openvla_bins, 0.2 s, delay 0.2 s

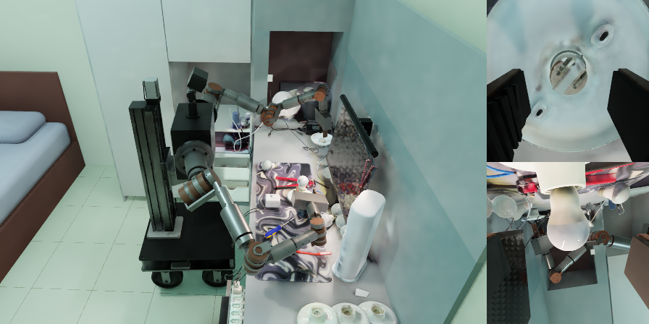R 285 134 1649, 0 -36 93, -99 -15 -5, 72. L 476 -172 2140, 14 80 58, 21 55 -81, 45. Base. Camera 1157, 0 -83 -56

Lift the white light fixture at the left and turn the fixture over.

128 128 128 128 128 128 255 128 128 128 128 128 128 153 128 128 128
